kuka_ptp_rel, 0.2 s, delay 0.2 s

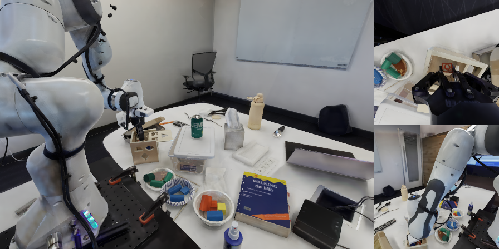R joints 59 40 -15 -125 28 160 41, 399 352 108, -2 -1 -100, 36 93 -1, 30. Camera -20 -459 646, 62 64 -45, 71 -70 -2

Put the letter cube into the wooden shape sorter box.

PTP_REL {A1 -0.03, A2 0.07, A3 0.01, A4 0.07, A5 -0.02, A6 -0.01, A7 0.01}
GRIP(0.3)
